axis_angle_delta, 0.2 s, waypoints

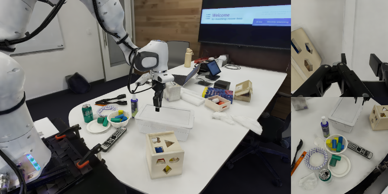R 589 -104 200, 0 -2 -100, 90 43 -1, 45. Camera 0 -570 635, 65 62 -44, 69 -73 -1

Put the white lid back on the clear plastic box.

position: -3.0 2.2 4.9; rotation: 0.92 0.36 -0.16 1.1; gripper: 4.4
